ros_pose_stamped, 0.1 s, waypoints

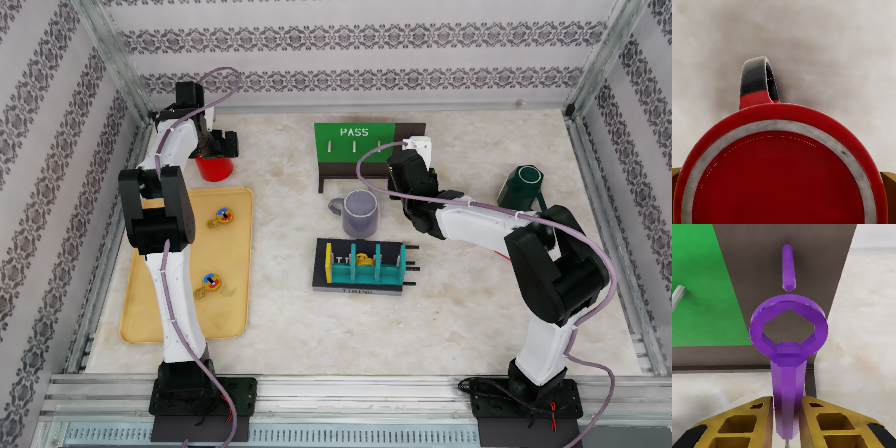R 445 -107 126, 84 -2 -54, -3 -100 -1, 12. L 558 361 68, 46 8 -88, 10 -99 -4, 92. Camera -185 17 963, 51 3 -86, 1 -100 -3
right_pose: {position: {x: 0.4451, y: -0.1074, z: 0.1256}, orientation: {x: 0.877, y: -0.015, z: 0.481, w: 0.004}}
right_gripper: {position: 0.0122}
left_pose: {position: {x: 0.5581, y: 0.3610, z: 0.0680}, orientation: {x: -0.970, y: -0.045, z: -0.238, w: 0.033}}
left_gripper: {position: 0.0922}

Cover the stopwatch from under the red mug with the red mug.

right_pose: {position: {x: 0.4584, y: -0.1081, z: 0.1286}, orientation: {x: 0.872, y: -0.019, z: 0.489, w: 0.005}}
right_gripper: {position: 0.0000}
left_pose: {position: {x: 0.5582, y: 0.3618, z: 0.0681}, orientation: {x: -0.969, y: -0.045, z: -0.241, w: 0.031}}
left_gripper: {position: 0.0930}
